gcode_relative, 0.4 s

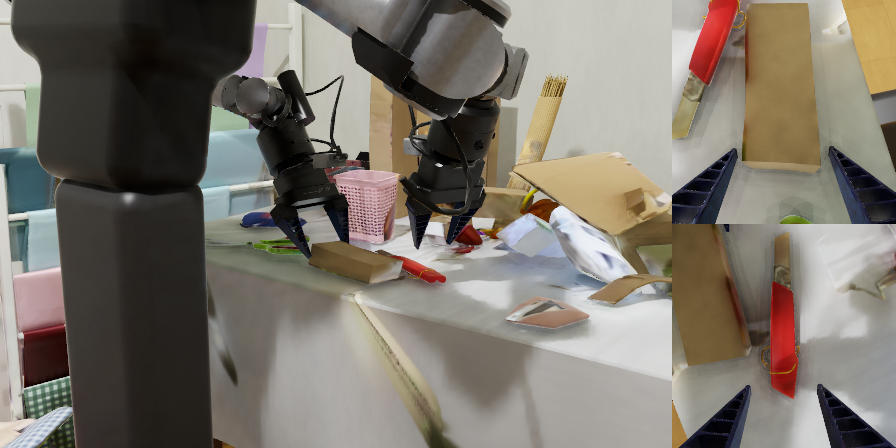R 296 -283 65, 18 39 -90, 91 -42 0, 57. L 272 -94 26, -12 -60 -79, -98 19 0, 80. Camera -682 -868 350, 76 61 -22, 62 -78 0

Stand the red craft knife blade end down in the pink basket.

T1 G91 G1 X0.6 Y2.4 Z-36.4 A-0.4 B0.1 C0.7 S55.8
T2 G91 G1 X-0.4 Y-0.2 Z0.4 A0.0 B0.0 C-0.2 S87.2
